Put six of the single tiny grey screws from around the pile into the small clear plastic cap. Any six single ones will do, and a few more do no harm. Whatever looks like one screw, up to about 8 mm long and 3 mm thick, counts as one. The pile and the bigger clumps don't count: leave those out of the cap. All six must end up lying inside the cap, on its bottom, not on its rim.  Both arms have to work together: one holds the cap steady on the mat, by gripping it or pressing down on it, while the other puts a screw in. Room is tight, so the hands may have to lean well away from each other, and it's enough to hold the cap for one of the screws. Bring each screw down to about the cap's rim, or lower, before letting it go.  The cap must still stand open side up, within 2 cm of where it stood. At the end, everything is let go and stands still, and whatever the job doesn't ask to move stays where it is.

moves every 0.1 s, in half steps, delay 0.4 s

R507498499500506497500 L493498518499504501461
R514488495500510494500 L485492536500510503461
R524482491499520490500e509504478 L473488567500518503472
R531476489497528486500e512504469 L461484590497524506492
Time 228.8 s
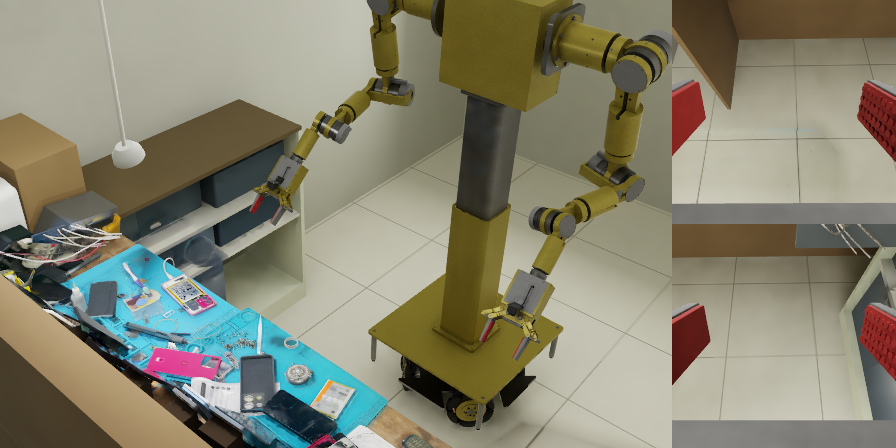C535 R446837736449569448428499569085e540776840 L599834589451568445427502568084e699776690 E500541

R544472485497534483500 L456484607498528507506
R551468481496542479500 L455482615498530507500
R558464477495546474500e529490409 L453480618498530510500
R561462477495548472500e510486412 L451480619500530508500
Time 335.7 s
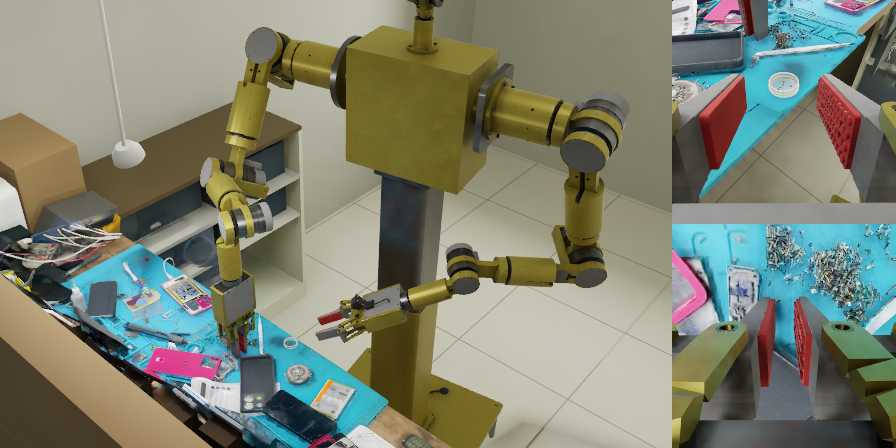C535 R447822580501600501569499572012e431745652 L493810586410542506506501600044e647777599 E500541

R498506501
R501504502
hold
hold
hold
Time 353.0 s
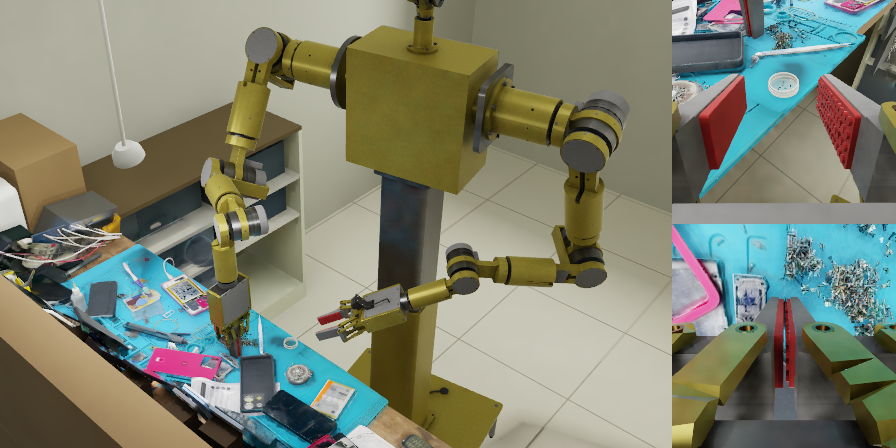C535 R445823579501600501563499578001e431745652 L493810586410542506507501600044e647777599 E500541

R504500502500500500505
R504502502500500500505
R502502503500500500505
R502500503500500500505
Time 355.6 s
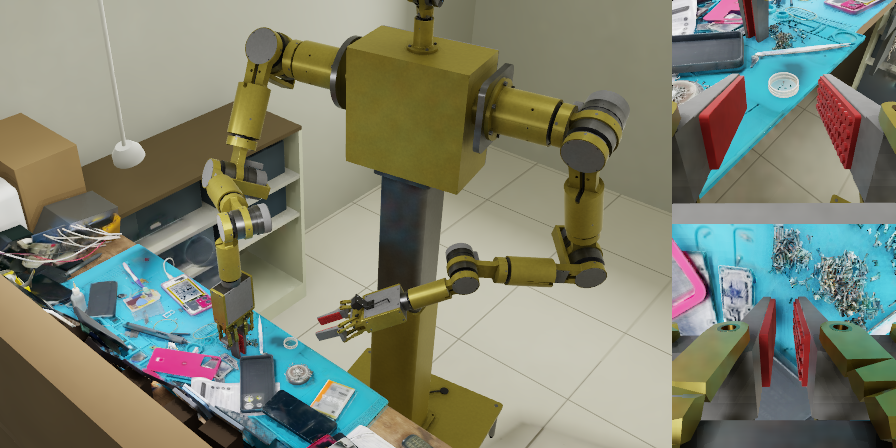C535 R446823580501600500563499578011e431746653 L493810586410542506507501600044e647777599 E500541

R495502503
R497502502
R498504501
hold
R500504500
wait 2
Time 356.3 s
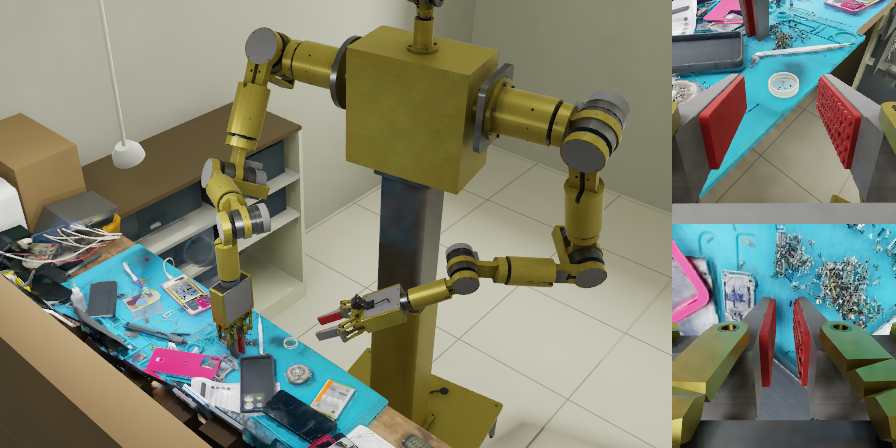C535 R446823580501600500563499578011e431746653 L493810586410542506507501600044e647777599 E500541

hold
hold
R500498500
R499494498
R501496502
R503500505
R502502503
R501504502
hold
R500504500
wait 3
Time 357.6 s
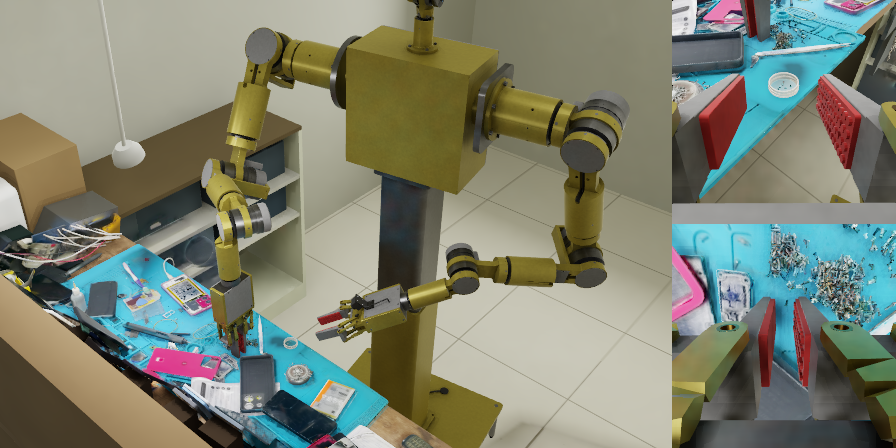C535 R446823580501600500563499578011e431746653 L493810586410542506507501600044e647777599 E500541

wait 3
R500502500500500500495
R500502500500500500495
hold
R498500501500500500505
R498500501500500500505
R500500500500500500505
R500500500500500500505
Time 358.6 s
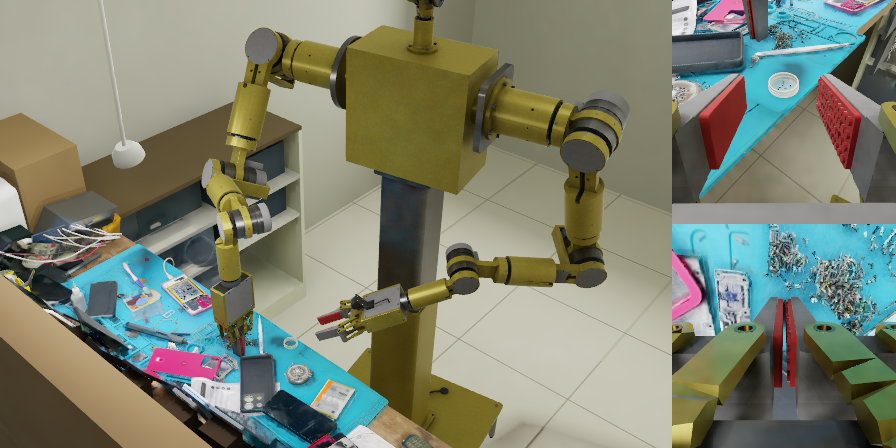C535 R446823580501600500563499578002e431746653 L493810586410542506507501600044e647777599 E500541

R500500500500500500505
R500500500500500500505
R500500500500500500505
R500498500500500500505
R500496500500500500505
R503492501500500500505
R506488501500500500505
R503494501500500500505
R500500500500500500505
R500500500500500500505
R500498500500500500505
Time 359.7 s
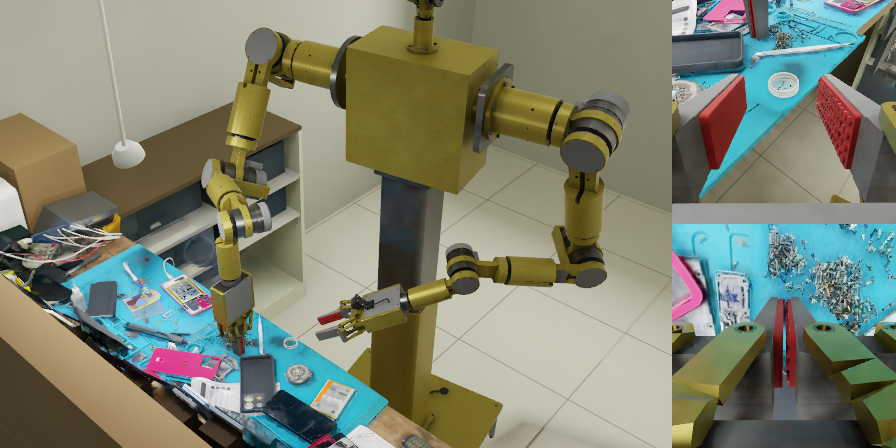C535 R446822581501600501563499578001e431746654 L493810586410542506507501600044e647777599 E500541

R499502498500500500510
R499506494500500500510
R500508496500500500508
R500508500
R501506502
hold
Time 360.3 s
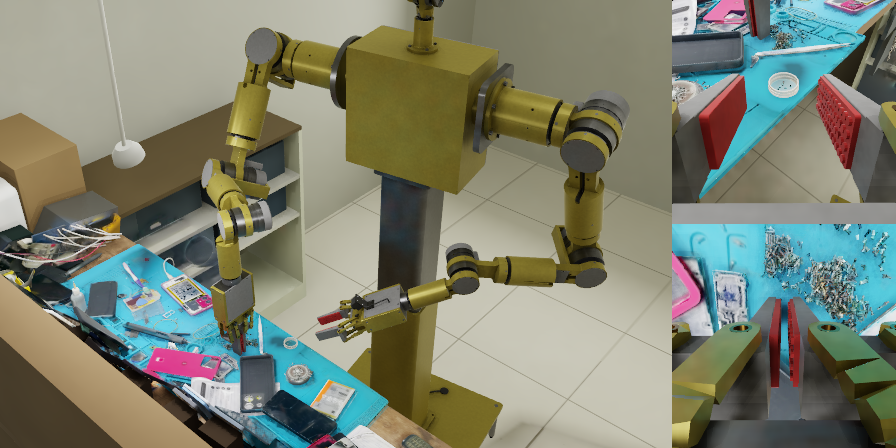C535 R446823581501600501563499578009e431746653 L493810586410542506507501600044e647777599 E500541

hold
hold
hold
hold
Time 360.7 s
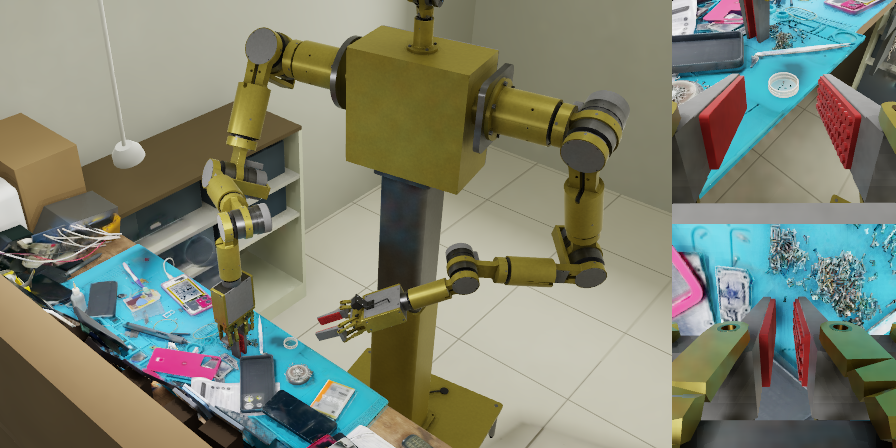C535 R446823580501600500563499578011e431746653 L493810586410542506507501600044e647777599 E500541

R500500500
R500498500
R497498502
R493498504
R495500503
hold
R500502500
R500504500
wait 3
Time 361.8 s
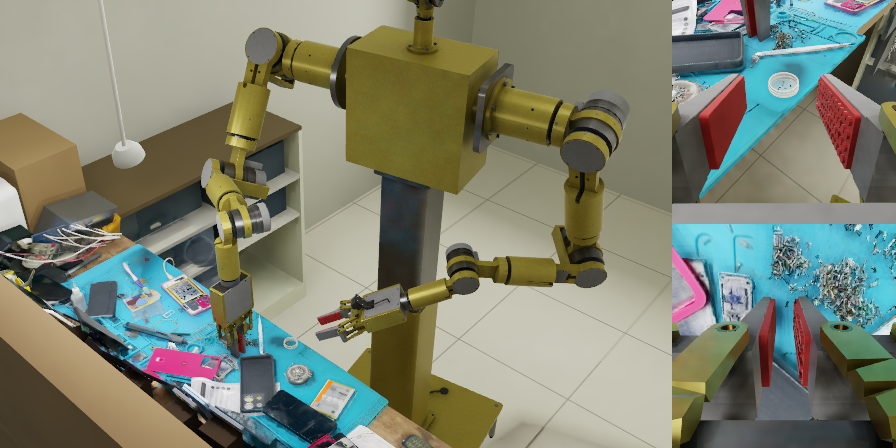C535 R446823580501600500563499578011e431746654 L493810586410542506507501600044e647777599 E500541

hold
R500500500502502499495
R500500500502502499495
hold
R497500502501498502506
R499496503500500500506
R500498500500500500506
R500498500500500500505
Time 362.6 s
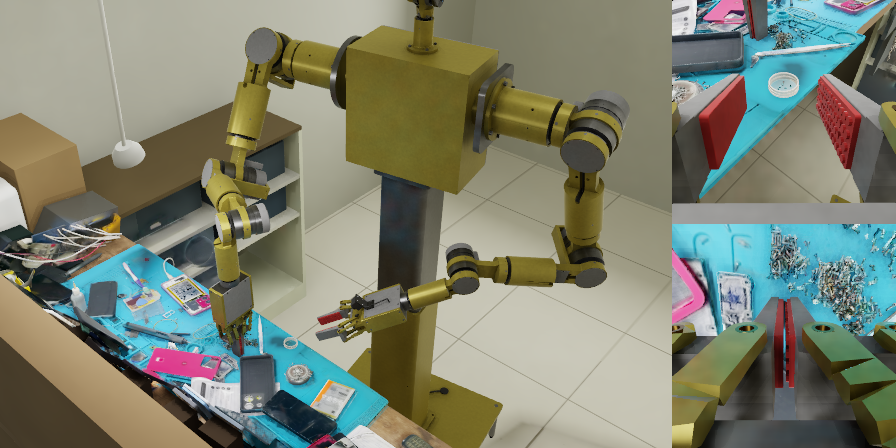C535 R446823580502600501564498577000e431746653 L493810586410542506507501600044e647777599 E500541

R502500499500500500505
R500500500500500500505
R500498500500500500505
R498502501500500500505
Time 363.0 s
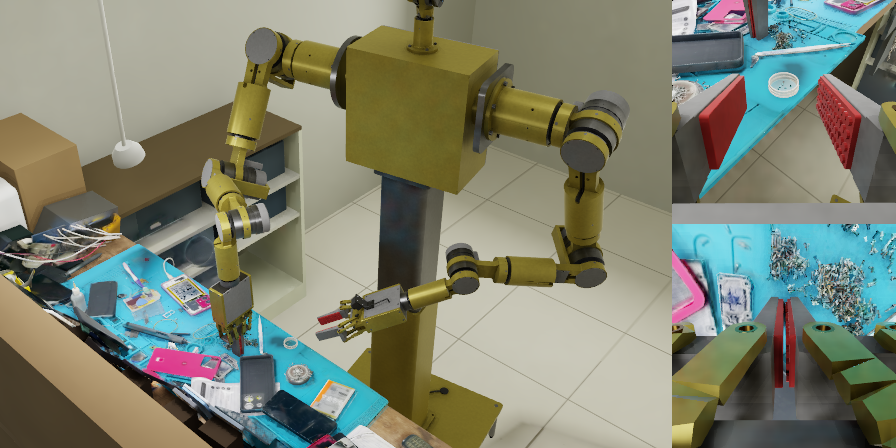C535 R446823581501600501563498577001e431746653 L493810586410542506507501600044e647777599 E500541

R499500498500500500505
R500500500500500500505
R500500500500500500505
R500500500500500500505
R500500500500500500505
R500502500500500500505
R503496501500500500505
R507490503500500500505
R504494500500500500505
R502500499500500500505
R500500500500500500505
R500500500500500500505
R500500500500500500505
R499502498500500500510
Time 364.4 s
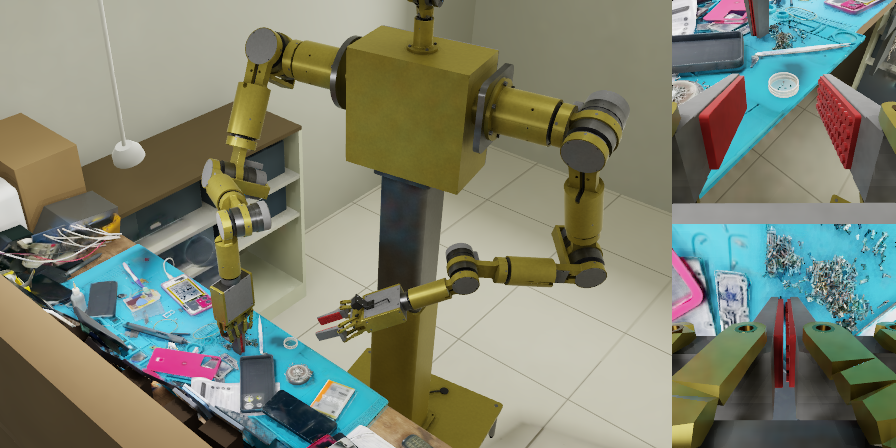C535 R446822581502600501563498577001e431746653 L493810586410542506507501600044e647777599 E500541

R496502498500500500510
R494504499500500500508
R496504500
R497506499
R500508500
R500506500
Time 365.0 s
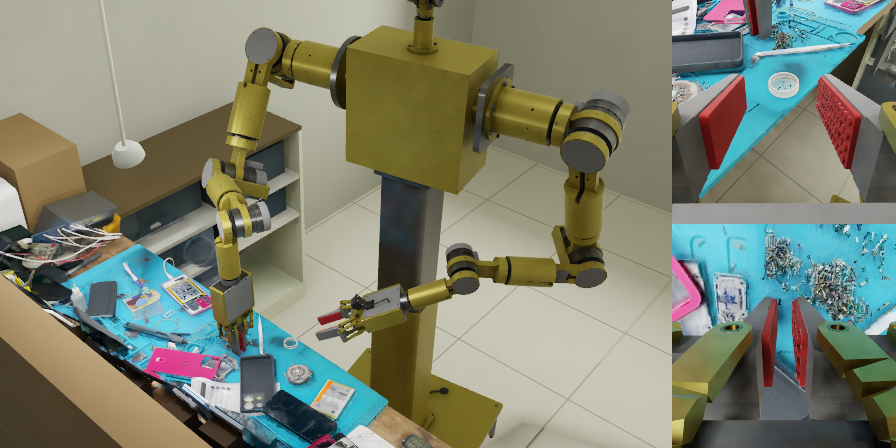C535 R446822581501600501563498577010e431746653 L493810586410542506507501600044e647777599 E500541

R500504500
hold
hold
hold
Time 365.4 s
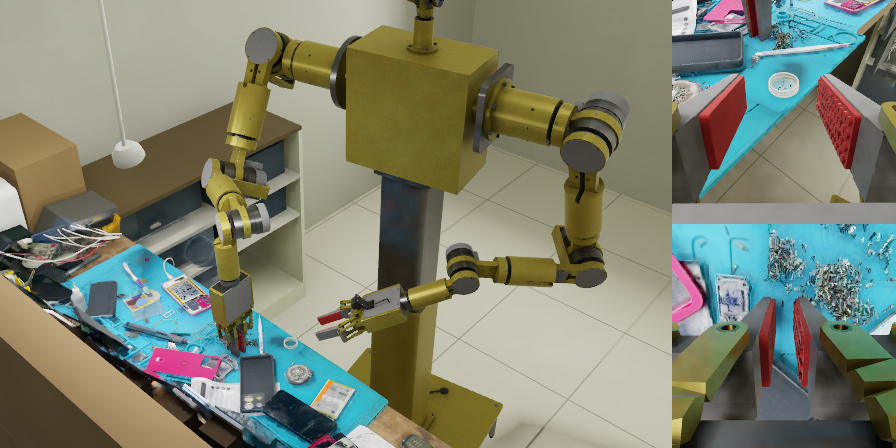C535 R446823581502600501563498577011e431746653 L493810586410542506507501600044e647777599 E500541

hold
R498502501500500500494
R498502501500500500494
hold
R500500500500500500506
R500500500500500500506
R500502500500500500506
R499502498500500500506
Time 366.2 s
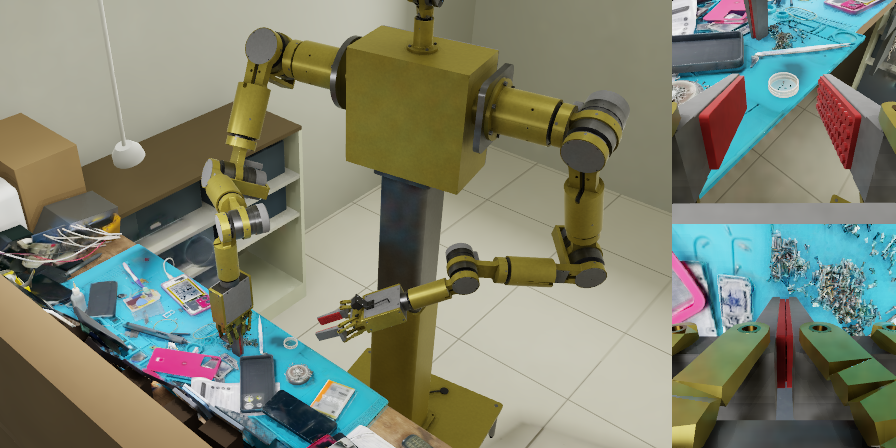C535 R446823581501600501563498577000e431746653 L493810586410542506507501600044e647777599 E500541

R500500500500500500506
R500500500500500500506
R500500500500500500506
R500498500500500500506
R500498500500500500506
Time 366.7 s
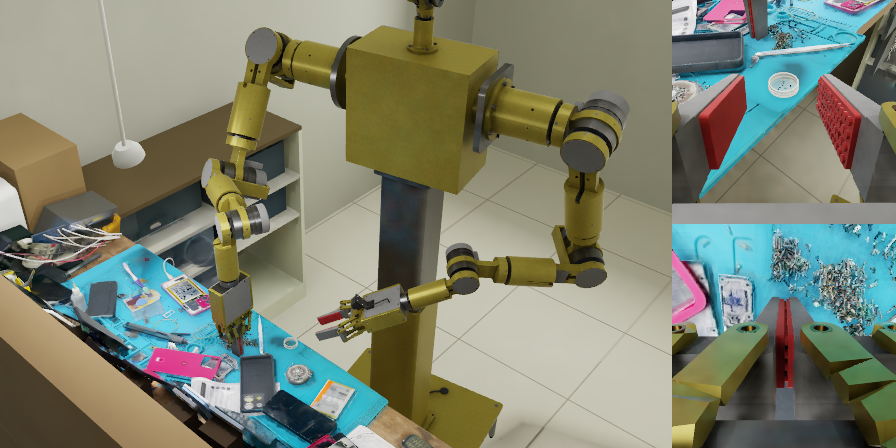C535 R445823580502600501564498577000e431746653 L493810586410542506507501600044e647777599 E500541

R504492500500500500506
R507488500500500500506
R504494500500500500506
R503498501500500500505
R500498500500500500505
R500500500500500500505
R502500499500500500505
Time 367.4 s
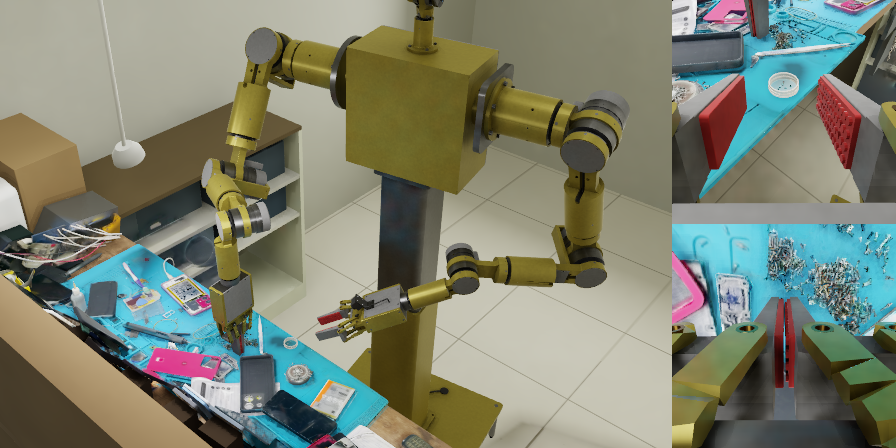C535 R446822581502600501564498577001e431746653 L493810586410542506507501600044e647777599 E500541

R499502498500500500511
R496504500500500500511
R496504500500500500508
R494502499
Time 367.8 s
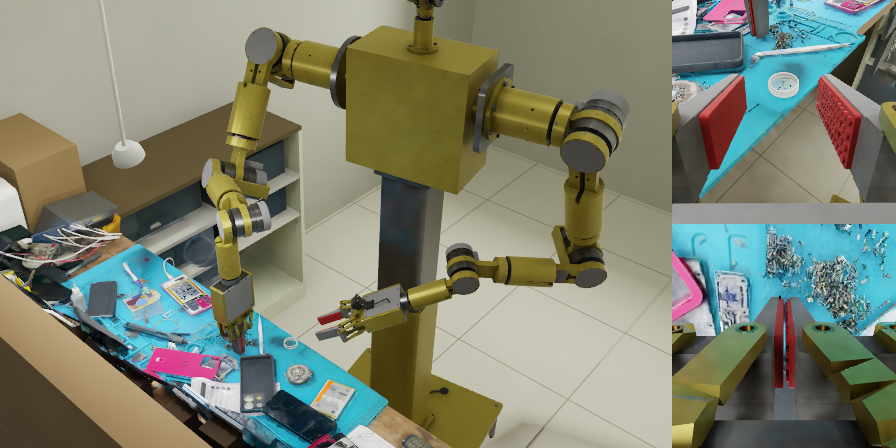C535 R446822581502600501563498577001e431746653 L493810586410542506507501600044e647777599 E500541

R497504499
R500506500
hold
hold
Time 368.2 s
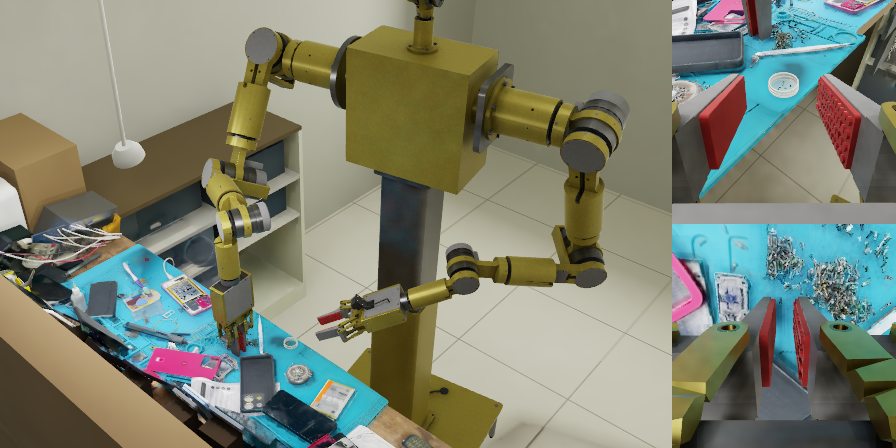C535 R446823581501600501563498577011e431746653 L493810586410542506507501600044e647777599 E500541

hold
hold
R500498500
R500496500
R502498496
R504500495
R503502498
R502504499
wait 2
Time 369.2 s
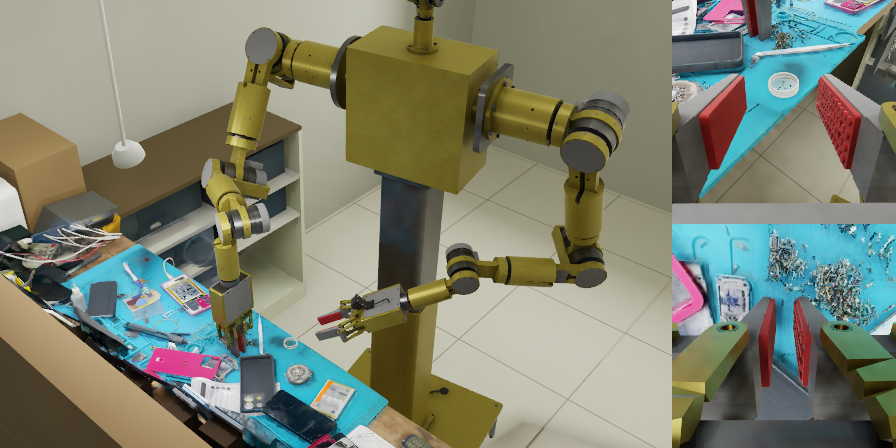C535 R446823581501600501563498577011e431746653 L493810586410542506507501600044e647777599 E500541

hold
hold
R500500500
R501502502
hold
hold
hold
hold
R498500501
R498500501
hold
hold
hold
hold
R500502500
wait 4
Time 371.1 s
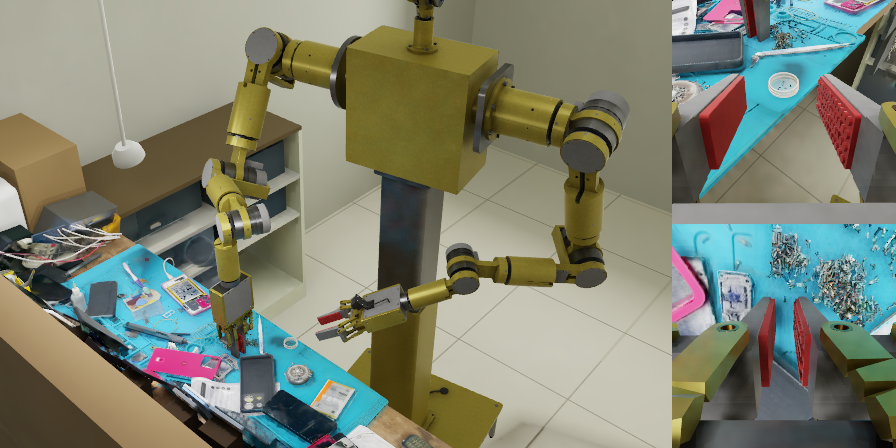C535 R446823580501600501563498577011e431746653 L493810586410542506507501600044e647777599 E500541

hold
R500502500500500500495
R500502500500500500495
hold
R500500500500500500505
R500500500500500500505
R500500500500500500505
R500500500500500500505
R500500500500500500505
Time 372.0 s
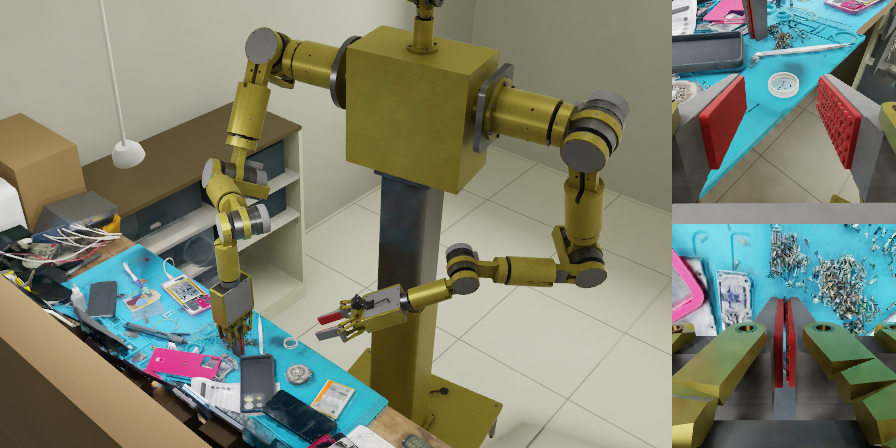C535 R446823580502600501563498577001e431746653 L493810586410542506507501600044e647777599 E500541

R500500500500500500505
R500500500500500500505
R500502500500500500505
R500502500500500500505
R500502500500500500505
R500502500500500500505
R500500500500500500505
R500500500500500500505
R500500500500500500505
R500498500500500500505
R500498500500500500505
R500498500500500500505
R503492501500500500505
R506488501500500500505
R504492500
R503498501
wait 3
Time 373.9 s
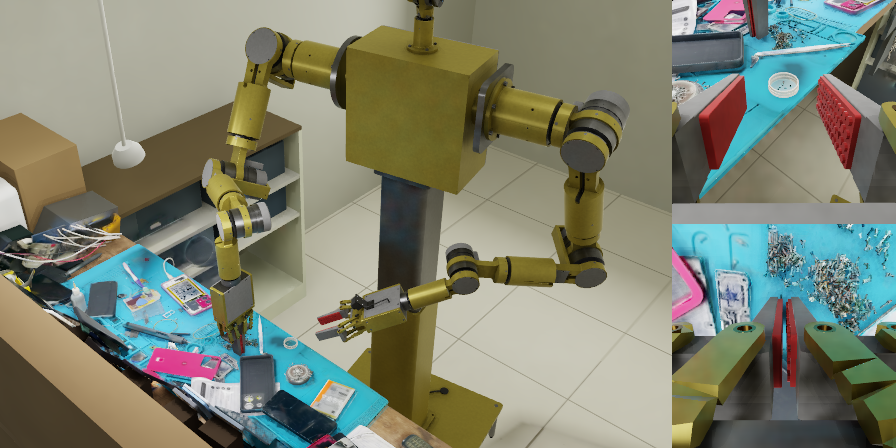C535 R446822581502600501563498577002e431746653 L493810586410542506507501600044e647777599 E500541

hold
R497504499500500500510
R493506500500500500510
R494506499500500500507
R499508498
R500506500
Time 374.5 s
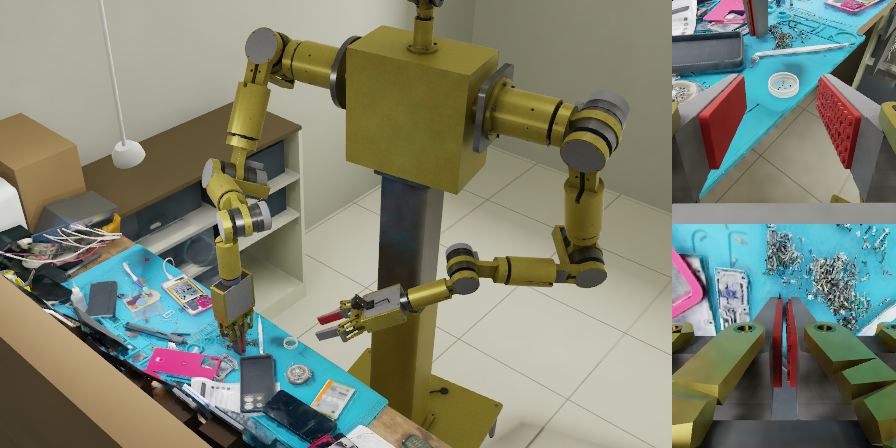C535 R447822581502600501563498577005e431746653 L493810586410542506507501600044e647777599 E500541

R501504502
hold
hold
hold
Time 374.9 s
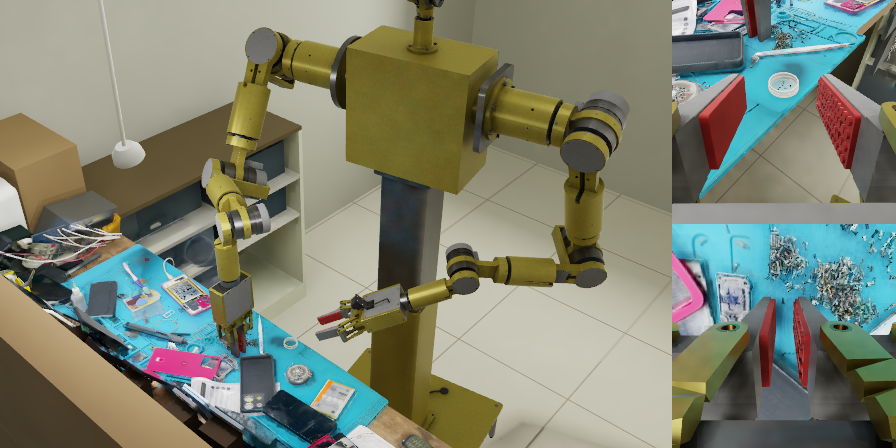C535 R446823581501600501564498577011e431746653 L493810586410542506507501600044e647777599 E500541

hold
R500502500500500500496
hold
hold
R497500502
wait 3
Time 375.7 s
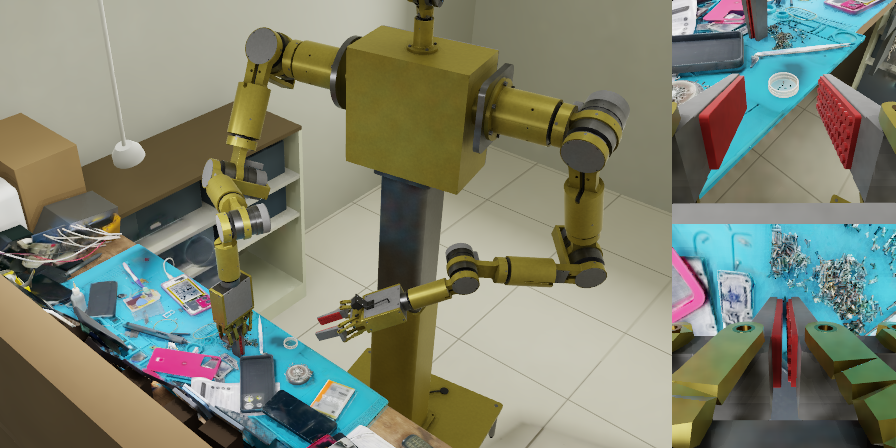C535 R446823580501600501564498577002e431746653 L493810586410542506507501600044e647777599 E500541

hold
hold
hold
R500502500
R500504500
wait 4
R500500500
R500496500
R503492501
R507490500
R504494500
hold
hold
hold
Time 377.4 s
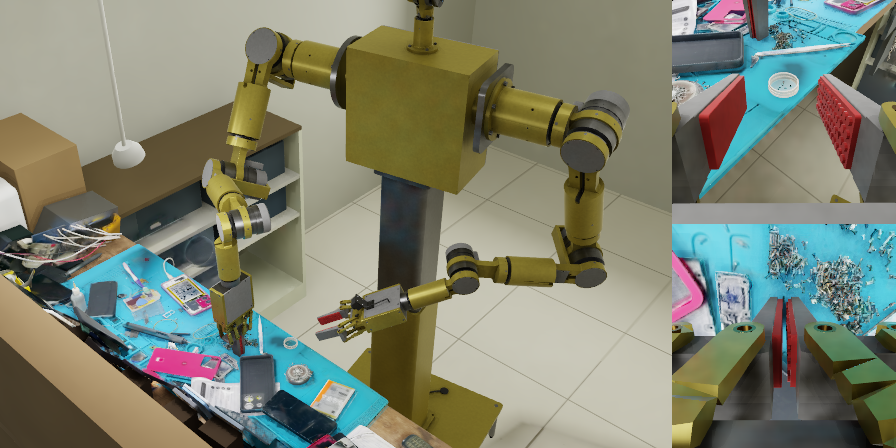C535 R446823581501600501563498577002e431746653 L493810586410542506507501600044e647777599 E500541

R500502500500500500510
R497504499500500500510
R496504500500500500508
R496504500
R497506499
R499506498
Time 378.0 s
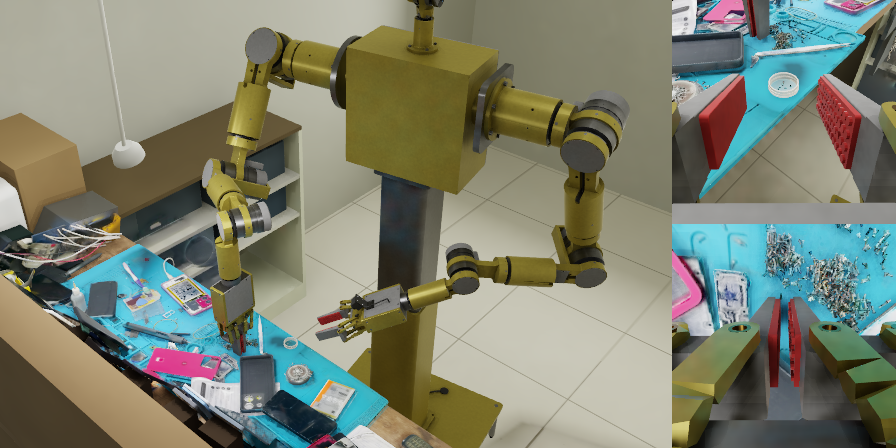C535 R446822581501600501564498577010e431746653 L493810586410542506507501600044e647777599 E500541

R500506500
R500504500
hold
hold
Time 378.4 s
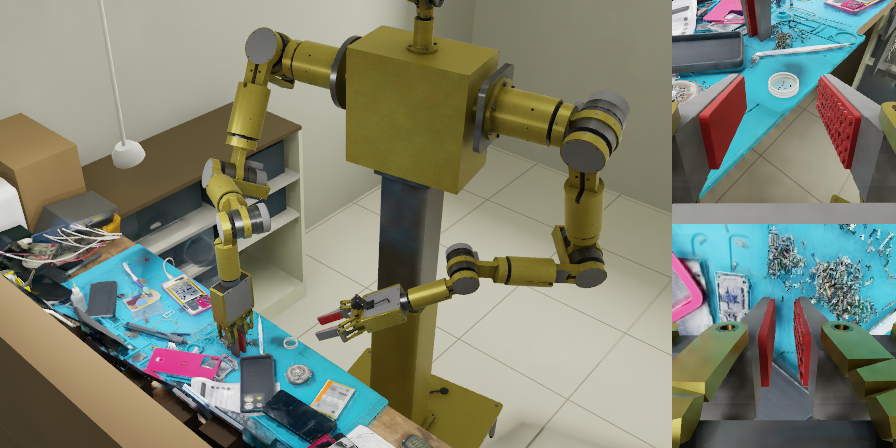C535 R446823581502600501564498577012e431746653 L493810586410542506507501600044e647777599 E500541

hold
hold
R498502501
hold
hold
hold
hold
hold
R501502502
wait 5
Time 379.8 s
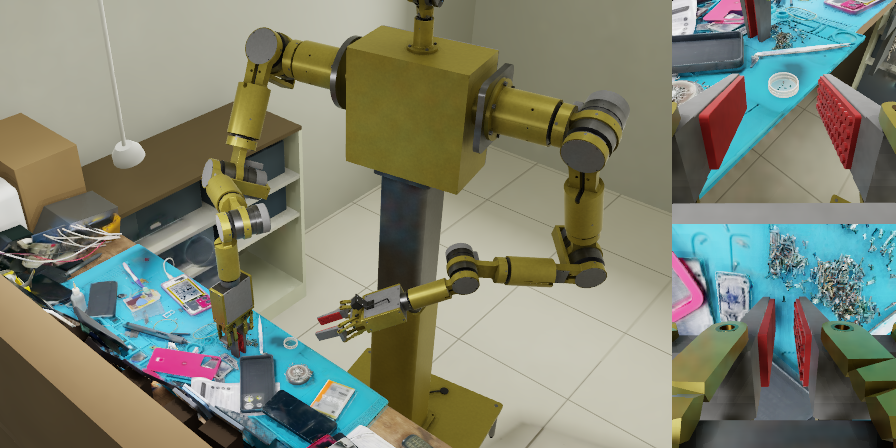C535 R446823580502600501564498577012e431746653 L492810586410542506507501600044e647777599 E500541

R498502501498500501495
R498502501498500501495
hold
R493506504
R499500503500500500505
R501500502500500500505
R500502500500500500505
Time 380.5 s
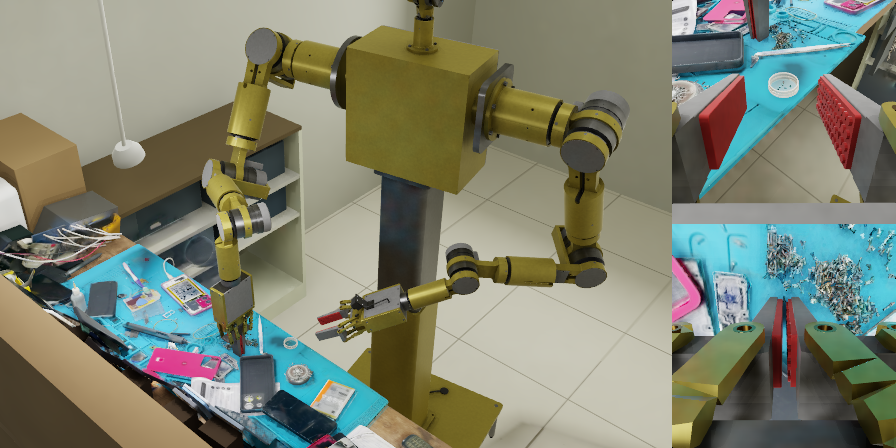C535 R446823581501600500564499577001e431747654 L493810586410542506507501600044e647777599 E500541

R500502500500500500505
R500500500500500500505
R500500500500500500505
R500502500500500500505
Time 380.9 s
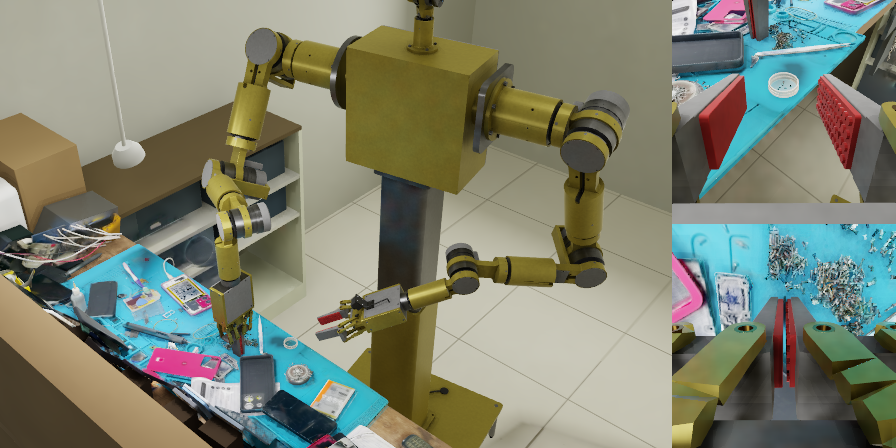C535 R446823581501600500564499577002e431747654 L493810586410542506507501600044e647777599 E500541

R500504500500500500505
R500502500500500500505
R500500500500500500505
R500502500500500500505
R500502500500500500505
R500498500500500500505
R500496500500500500505
R500496500500500500505
R500496500500500500505
R501492502500500500505
R504490502500500500505
R503494498500500500505
R501498497500500500505
R500500500500500500505
R500500500500500500505
R500500500500500500505
R509488504500494500505
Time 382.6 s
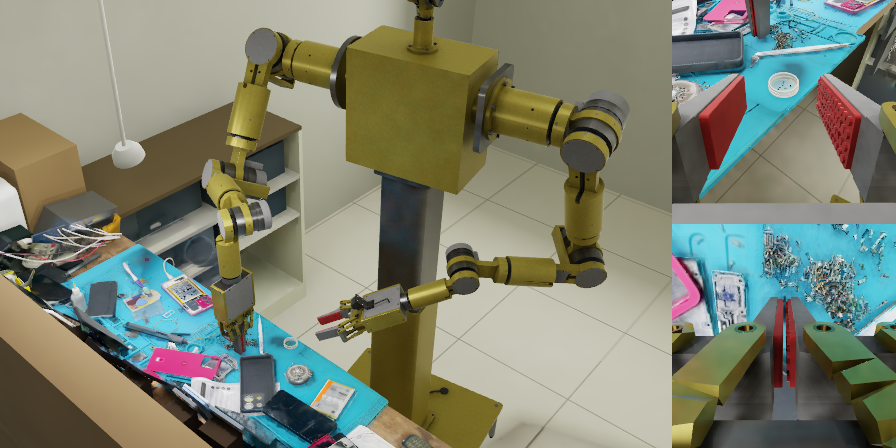C535 R447822581501600500564499577002e431747654 L493810586410542506507501600044e647777599 E500541

R520478506500488500505
R553486509500472500505
R579498517500458500505
R587500519500454500505
R588500520500452500505e546524497
R584500518498454501505e552526500
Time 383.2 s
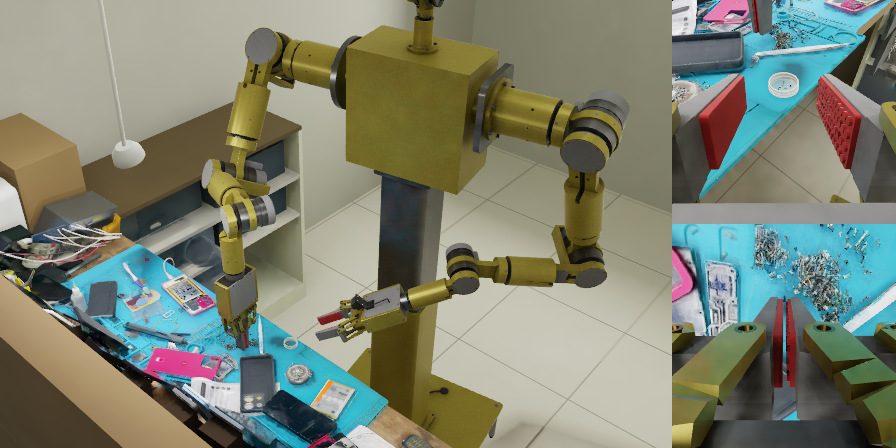C535 R452819582501600500554499584002e433747653 L493810586410542506507501600044e647777599 E500541

R582502517499460498505
R554506511500474500505
R528510506500486500505
R511508503500494500505e520514506
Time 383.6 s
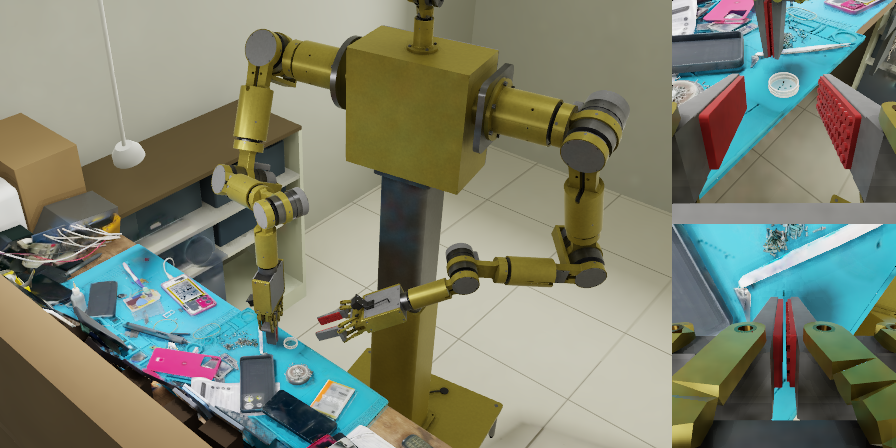C535 R470819586500600500521500598002e439750652 L493810586410542506507501600044e647777599 E500541

R503502501500500500505e519512507
R504500502500500500505
R500500500500500500505
R500500500500500500505
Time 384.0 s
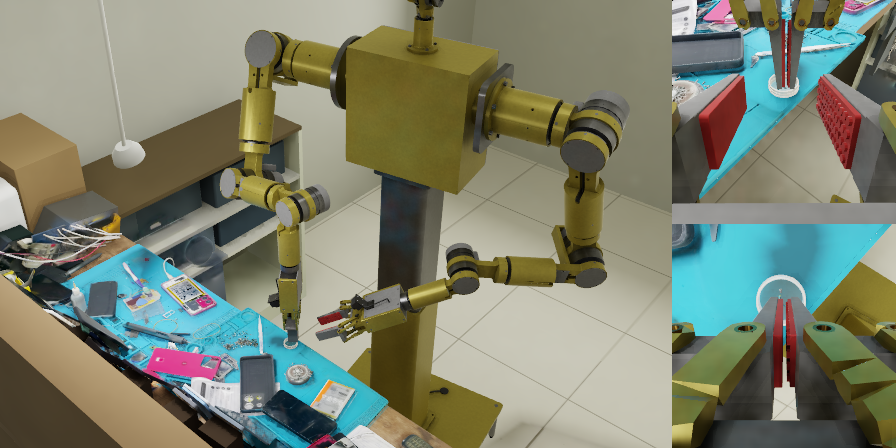C535 R478820588500600500508500600002e443751652 L493810586410542506507501600044e647777599 E500541

R500500500500500500505
R500500500500500500510
R500502500500500500510
R500500500500500500508
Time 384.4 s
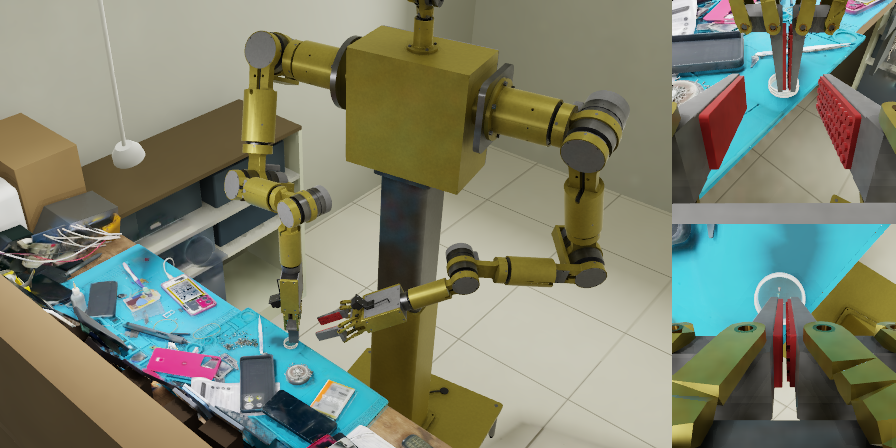C535 R478820588500600500508500600002e445753653 L493810586410542506507501600044e647777599 E500541

hold
hold
hold
hold
R493486497
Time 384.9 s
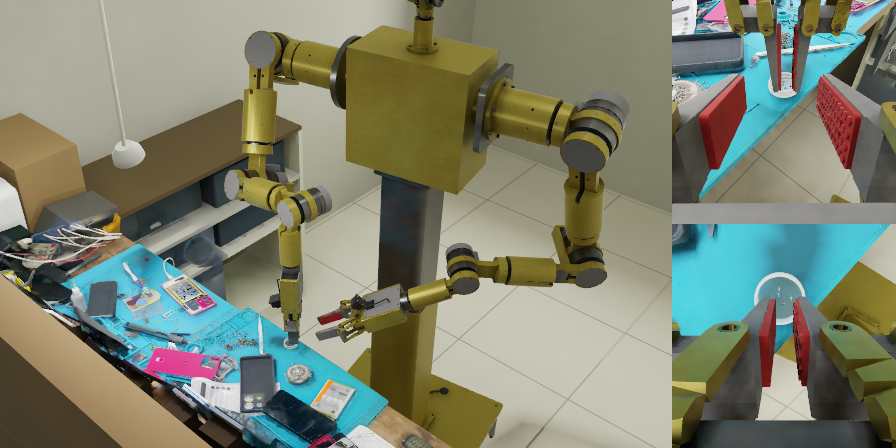C535 R478820588500600500508500600011e445753653 L493810586410542506507501600044e647777599 E500541

R486472497500502500500
R452478488500510500500
R420490477500518500500
R408494477500518500500e473492505
R411494478500518500500e472490504
R437494485500514500500
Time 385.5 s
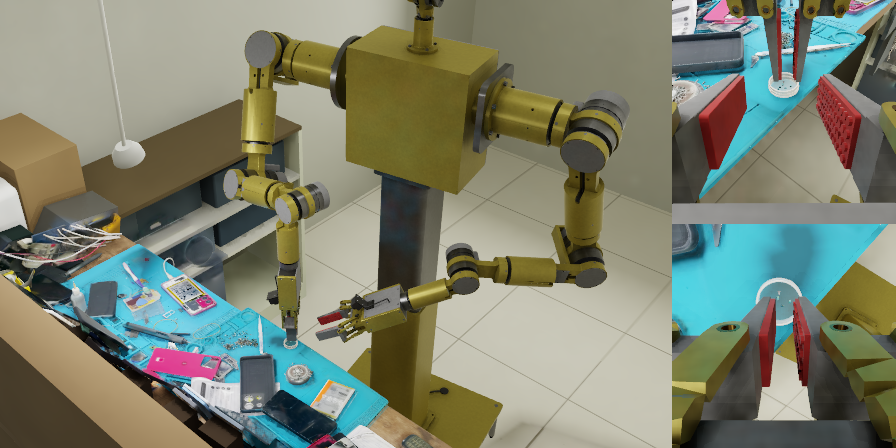C535 R476817588500600500509499600011e444752652 L493810586410542506507501600044e647777599 E500541

R459494491500508500500
R480498494
R494500499
hold
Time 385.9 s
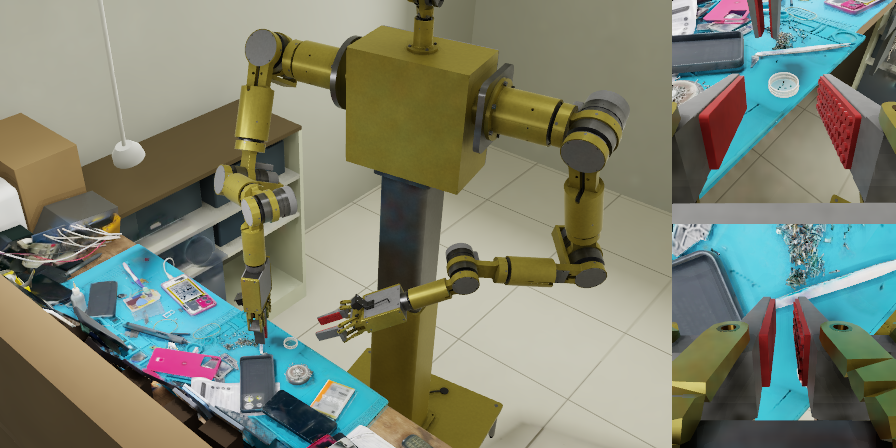C535 R458815584501600501522499598011e438749652 L493810586410542506507501600044e647777599 E500541

hold
R519504504500498500500
R537510510500494500500
R556516514500490500500
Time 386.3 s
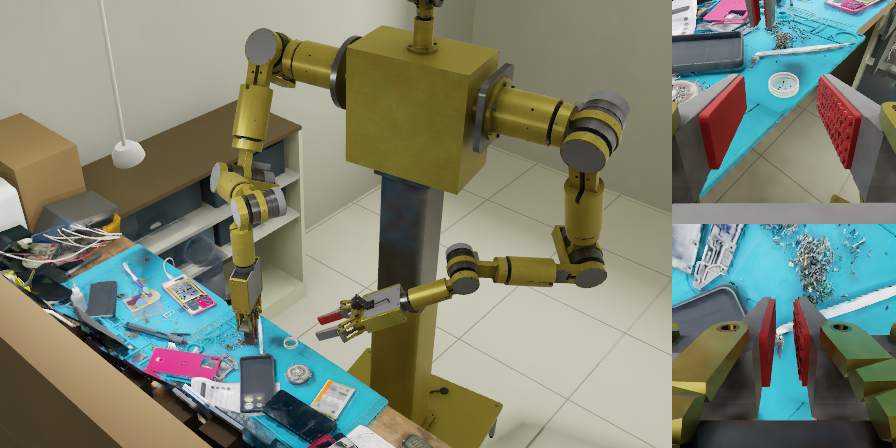C535 R454815583501600501525499597011e437748652 L493810586410542506507501600044e647777599 E500541

R570518517502490499500
R546524514502494499500
R518530505
R506518501
R501504502
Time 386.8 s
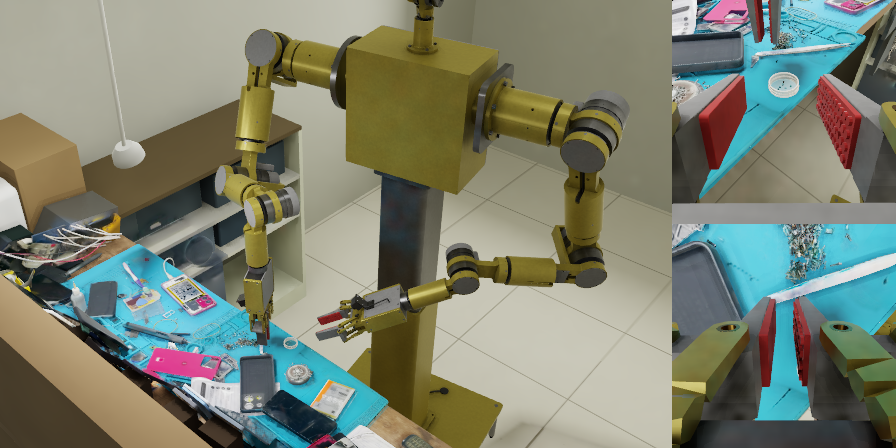C535 R465818585501600501519499598011e440750653 L493810586410542506507501600044e647777599 E500541

hold
hold
R496504500
R491506501
